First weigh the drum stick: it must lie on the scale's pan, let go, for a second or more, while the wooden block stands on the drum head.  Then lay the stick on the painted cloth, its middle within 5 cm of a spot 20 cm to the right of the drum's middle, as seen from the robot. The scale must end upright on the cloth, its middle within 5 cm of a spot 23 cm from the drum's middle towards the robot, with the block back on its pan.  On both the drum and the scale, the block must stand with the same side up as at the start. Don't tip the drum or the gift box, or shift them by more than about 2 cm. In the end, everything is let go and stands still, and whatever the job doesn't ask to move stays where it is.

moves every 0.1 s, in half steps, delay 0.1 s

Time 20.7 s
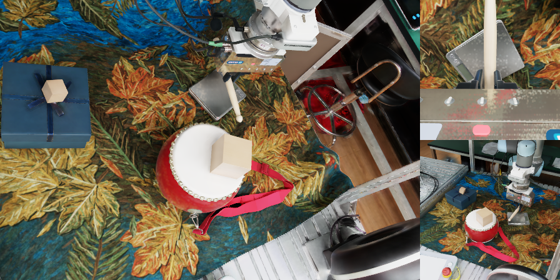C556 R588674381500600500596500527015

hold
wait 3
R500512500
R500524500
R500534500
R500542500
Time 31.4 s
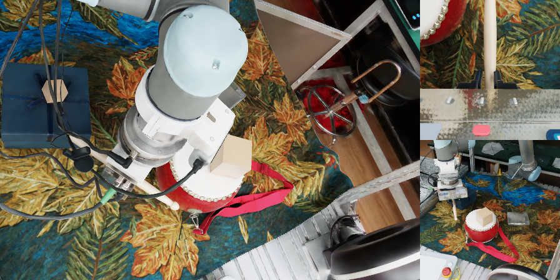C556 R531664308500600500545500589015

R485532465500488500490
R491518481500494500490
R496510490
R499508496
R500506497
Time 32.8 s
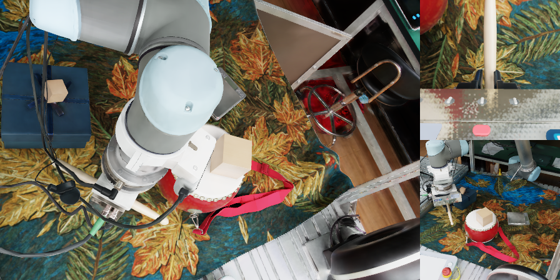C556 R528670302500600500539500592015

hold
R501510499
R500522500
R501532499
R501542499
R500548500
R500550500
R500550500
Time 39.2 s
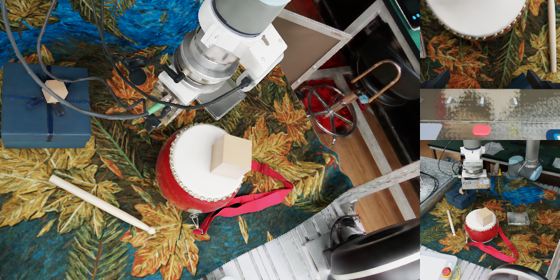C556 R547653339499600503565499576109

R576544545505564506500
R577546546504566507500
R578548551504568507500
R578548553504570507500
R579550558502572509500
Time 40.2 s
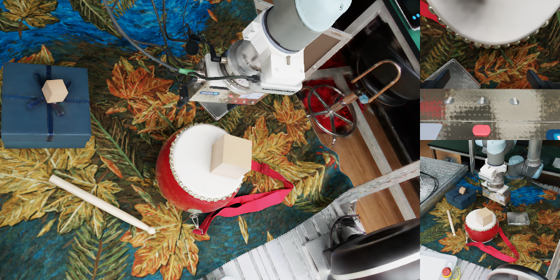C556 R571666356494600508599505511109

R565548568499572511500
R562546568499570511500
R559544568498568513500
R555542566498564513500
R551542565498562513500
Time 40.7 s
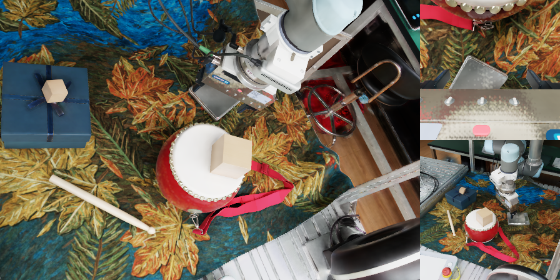C556 R580672365492599510597510478109

R545540562497558511500
R541538560497554511500
R537534556498550510500
R533530551498546510500
R528528545497540508500
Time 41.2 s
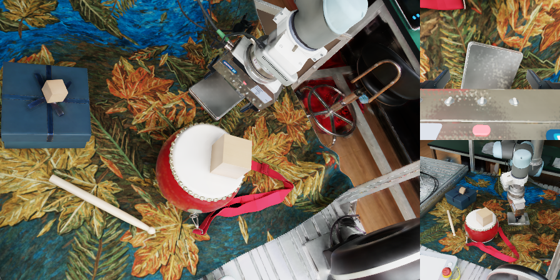C556 R587677374489599511585515450109

R523524541498534507500
R520522534498528507500
R514518528498522504500
R510514520498516504500
R506510513500510503500
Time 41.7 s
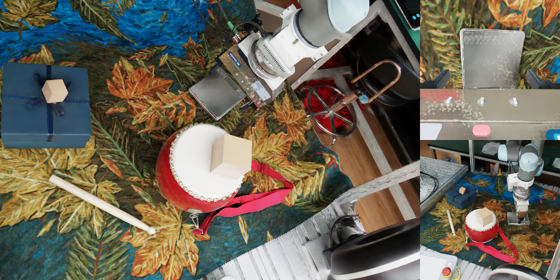C556 R591680380488599512575517436109

R504508507500506503500
R501506504
R500506503
R500504500
hold
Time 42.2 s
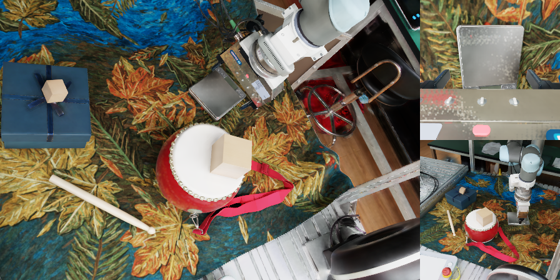C556 R591681381487598512573517433109

hold
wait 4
R500510500
R500522500
R500532500
R500538503
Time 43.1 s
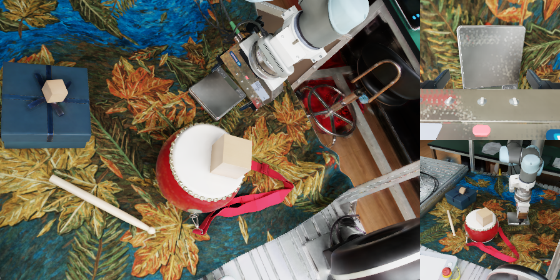C556 R591682381487598512572518433109

R501536501
R500526503
R497518503
R494512508
R488508511
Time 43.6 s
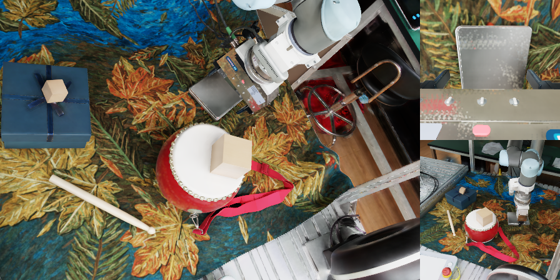C556 R591687381487598512572518433109

R484504515
R484500515
R487504512493498493500
R490508509488498487500
R493510507487500485500
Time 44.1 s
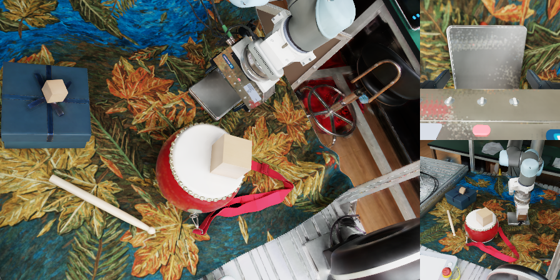C556 R590688383488599511573517434110

R494510505484500482500
R496510504484500482500
R497510503484500482500
R499510501487500485500
R499506501491500490500
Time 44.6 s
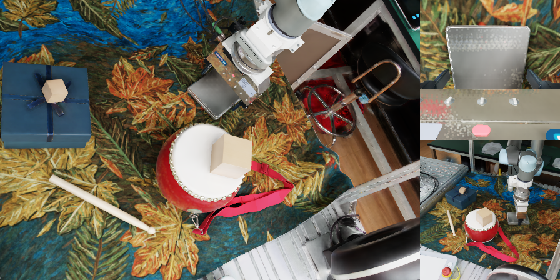C556 R589689383496600504574505433110

R499504501493500493500
hold
hold
R499500501499500499460
R500500500500500500460
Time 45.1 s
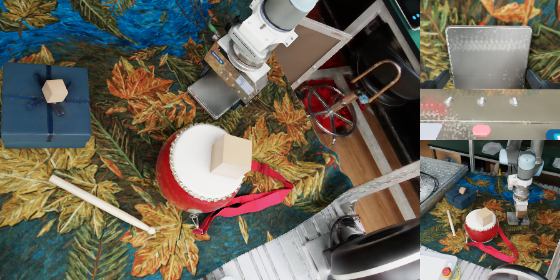C556 R589690383500600500574500433106

R500500500500500500460
R500500500500500500460
R500500500500500500460
R500496500
R500494500
R500488500
R500484500
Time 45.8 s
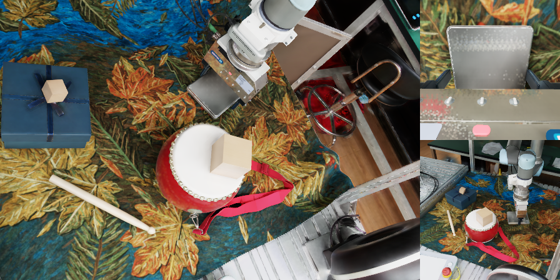C556 R589690384500600500574500433106

R501482499
R501480499
R501484499
R501486499
R501490499
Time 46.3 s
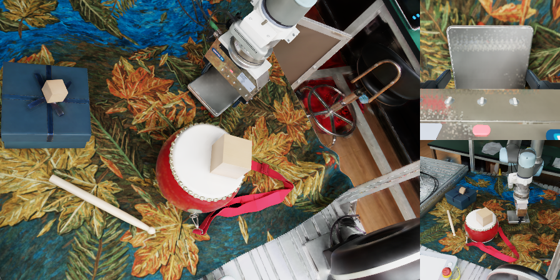C556 R588688384500600500574500433106

R501492499
R501494499
R501496499
hold
hold
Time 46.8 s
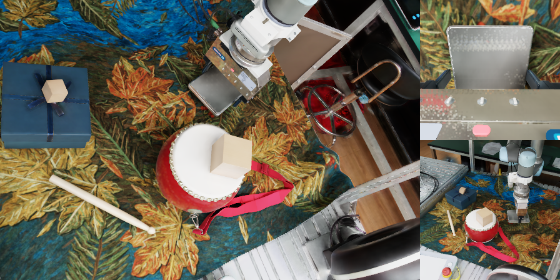C556 R589687384500600500574500433106

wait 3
R494500497
R479500492500492500490
R457498485500484500490
R429498478501474501490
R404498474501466501490
R382498472501458501490
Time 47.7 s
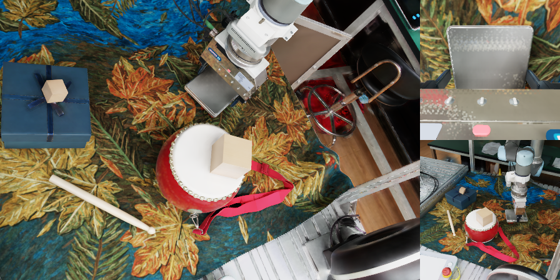C556 R584686382500600500578500437106

R367498472500452500490
R358500477500448500490
R358500483500448500490
R365502491500450500490
R379502494500454500490
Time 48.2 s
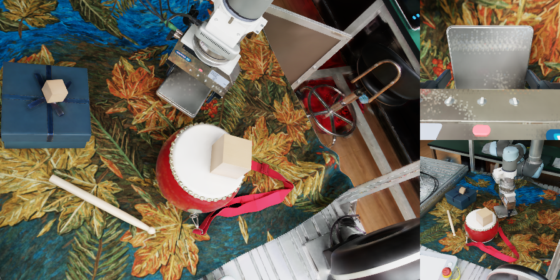C556 R565686378500600500591500458106

R398504501501460501490
R423504502501470501490
R450504502501480501490
R470502503500488500490
R483502502
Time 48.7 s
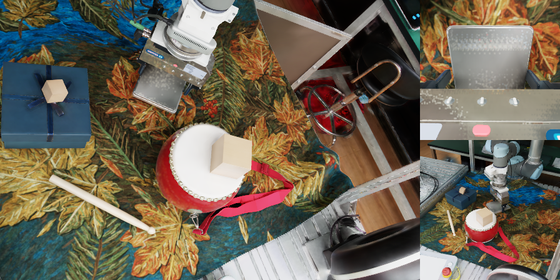C556 R551686377500600500597500476106

R491502502
R496502501
hold
hold
hold
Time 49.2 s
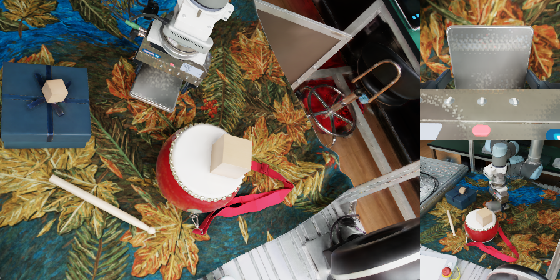C556 R550686377500600500598500478106

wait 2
R500512500
R500524500
R500528500
R500524500
R500516500
R500510500503500500514
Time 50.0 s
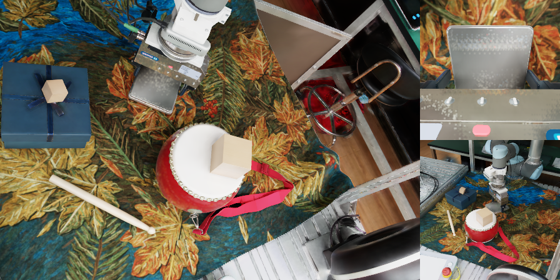C556 R550688377500600499598500478106

R500506500503500500505
R500504500501500501505
hold
hold
hold
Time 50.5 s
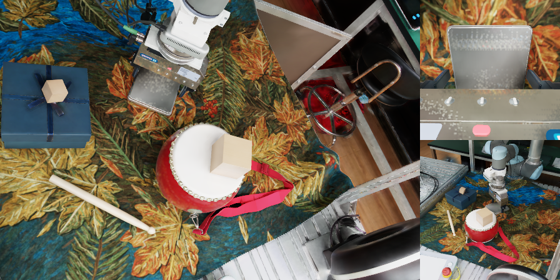C556 R550689377500600500598500478109

R500480500
R500462500
R523430484
R547400468
R569380454
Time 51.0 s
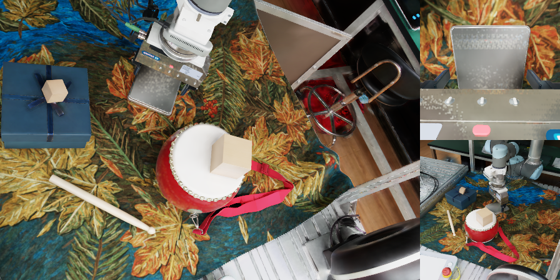C556 R551684376499600500598501478109

R583368443
R592366438
R597364434
R600364431
R601364433
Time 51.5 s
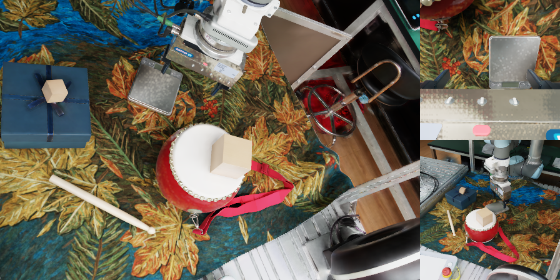C556 R563666368499600500598501478109

R586384443
R572404454
R551432467
R535454476
R522472486
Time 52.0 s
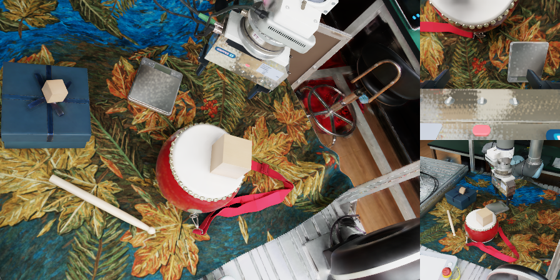C556 R575650360499600500598501478109

R512484492
R506492497
R503496500
hold
hold
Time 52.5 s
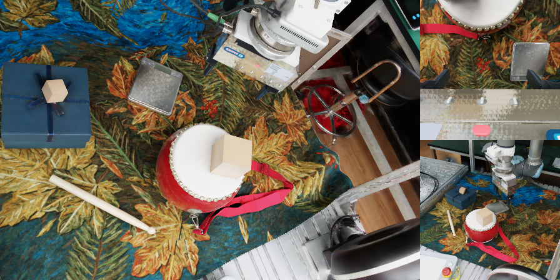C556 R577647358499600500598501478109

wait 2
R502498485
R508490444500494500500
R517484388500488500500
R522482334500482500500
R522486301500476500500
R520494298500476500500
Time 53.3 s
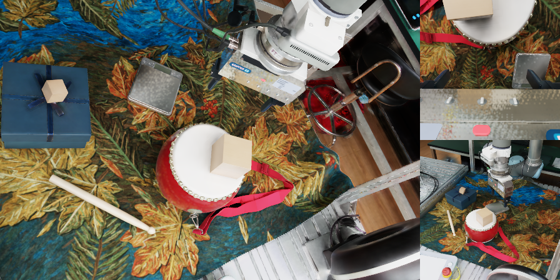C556 R579646347499600500598501482109

R512500332500480500500
R507504383500486500500
R503504429500492500500
R500504462
R499502482
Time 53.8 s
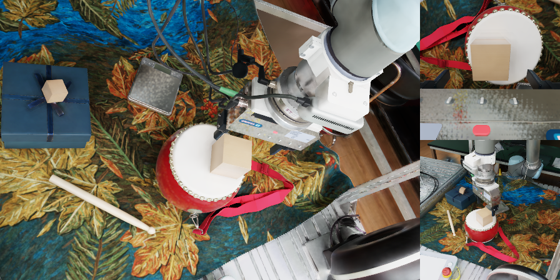C556 R581645324500600500600500492109

R498502491
R499502496
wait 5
R499512501
R499524501
R499536501
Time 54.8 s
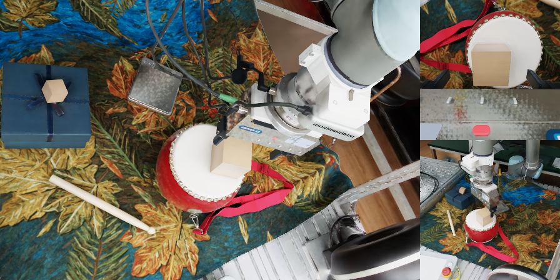C556 R581646323500600500600500492109

R500542500
R500544500
R500546500
R500538500
R500528500500500500478
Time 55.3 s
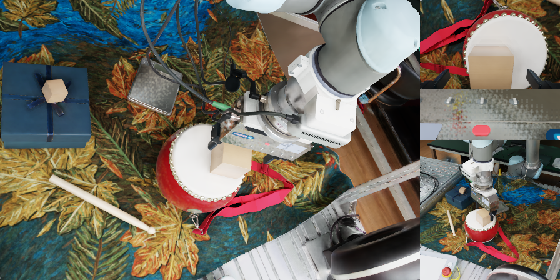C556 R581652323500600500600500492109

R500518500500500500478
R500510500500500500485
R500506500
hold
hold
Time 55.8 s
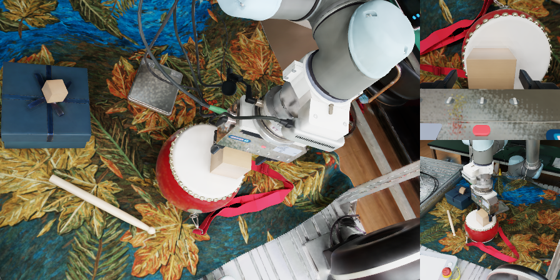C556 R581654323500600500600500492088

hold
R499502501500500500460
R500500500500500500460
R500500500500500500460
R500498500500500500460
R501498501500500500460
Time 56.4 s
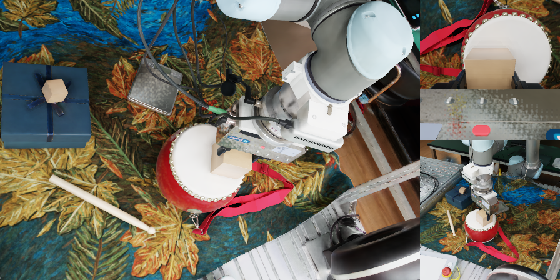C556 R581655323500600500600500492059

R501498501500500500460
R501496501
R500492500
R498476504
R497460508
R484436528
R472414547
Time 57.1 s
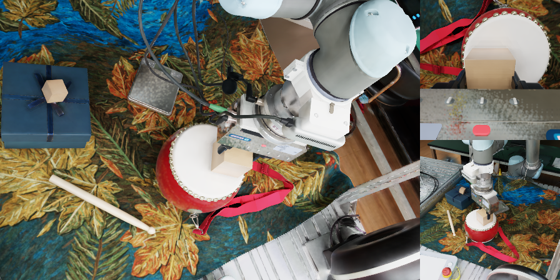C556 R580652324499600501600501492059

R460398563
R454390574
R449386581
R448386585
R452400576
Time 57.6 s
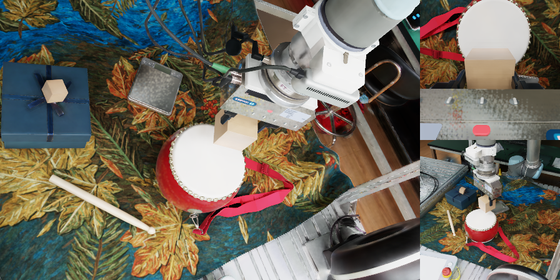C556 R575638333500600500600500492059

R459416565
R469438549
R477456534
R486472521
R491482511
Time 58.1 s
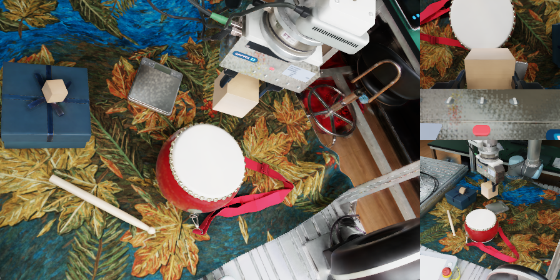C556 R570627342500600500600500492059

R496490504
R497492503
R499494501
R500496500
hold
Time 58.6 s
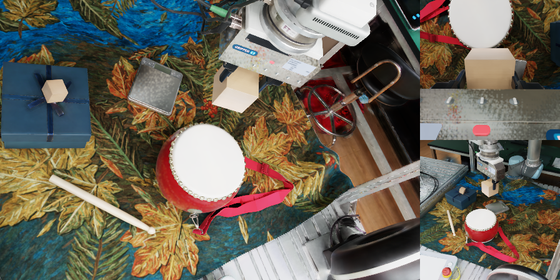C556 R569626343500600501600501492059

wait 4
R497506503
R490524509
R479550522500504500490
R464582538501506499490
R452614554501510499490
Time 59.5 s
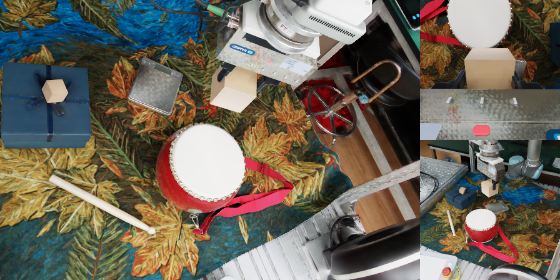C556 R568627344500600500600500492059

R440642574501512499490
R435664592500514500490
R429678610500514500490
R429684621500514500490
R431680627501514501490
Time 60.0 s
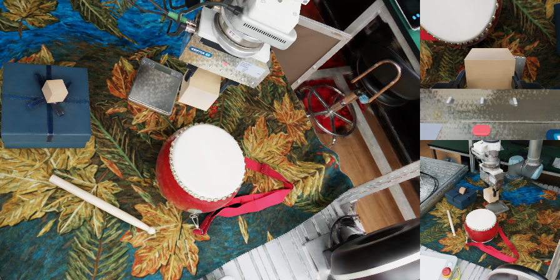C556 R558651356500600500599500485059

R437666624501514501490
R449642611501512501490
R462608589501508499490
R476572560
R485542538
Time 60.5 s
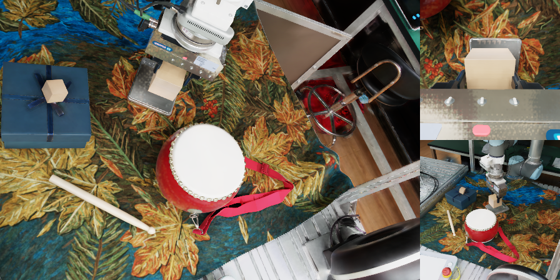C556 R550672372500600500598500480059

R493524519
R497512511
R498508507
R498504504
R500504503
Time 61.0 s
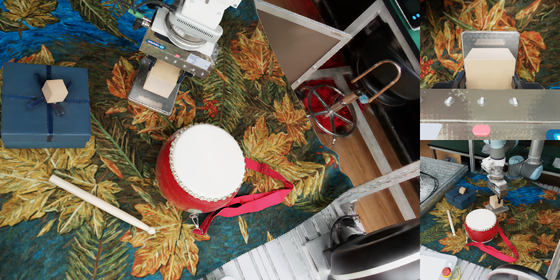C556 R549675375500600500598500479059

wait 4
R500512500
R500524500
R500526500
R500522500
R500514500
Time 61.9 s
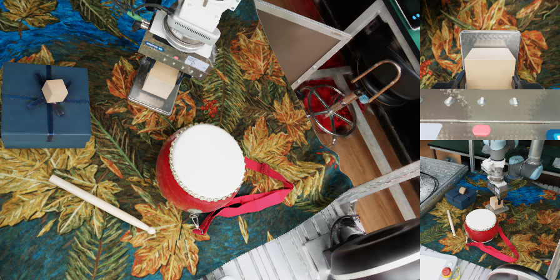C556 R549677375501600500598500479059

R500508500500500500523
R500504500500500500523
R500502500500500500521
R500502500500500500505
hold
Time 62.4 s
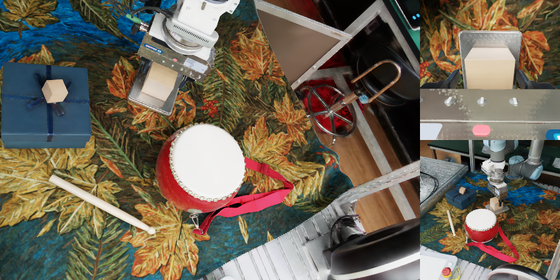C556 R549678375501600500598500479081

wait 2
R500466500
R500432500
R499402501
R499384501
R495378510499500501529
R492376515499500501529
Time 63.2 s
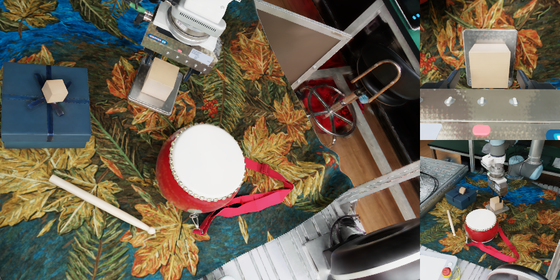C556 R549667375500600501598500479091

R489390521499500501519
R487404525
R489428524
R489448521
R494468514
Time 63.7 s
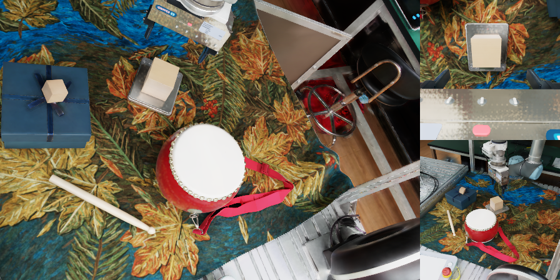C556 R548654378500600500598500479109

R495480510
R497488506
R499492501
R499494501
R499494499
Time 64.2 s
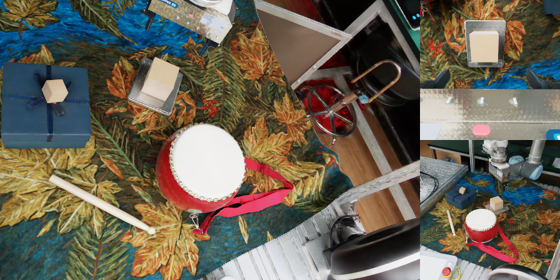C556 R547651379500600500598500479109

R499496499
hold
hold
hold
hold
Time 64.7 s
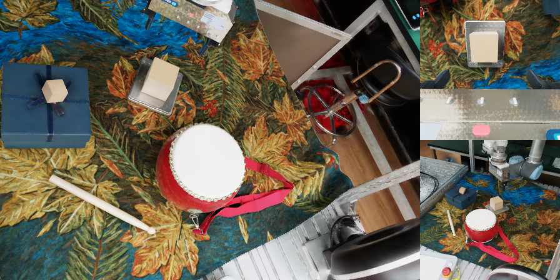C556 R547651379500600500598500479109

hold
hold
hold
hold
hold
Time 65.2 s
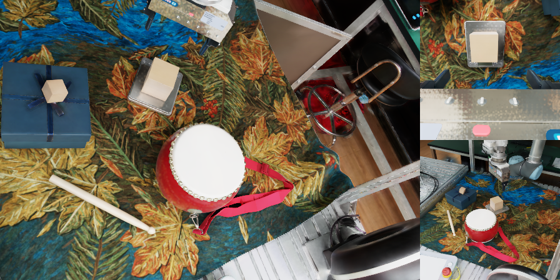C556 R547651379500600500598500479109

hold
hold
hold
hold
hold
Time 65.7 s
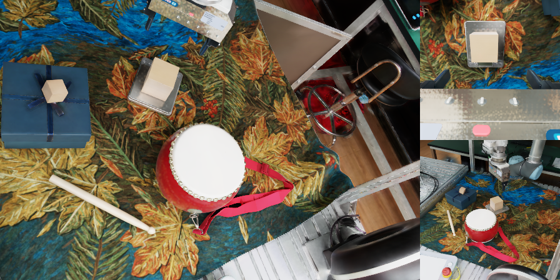C556 R547651379500600500598500479109

done
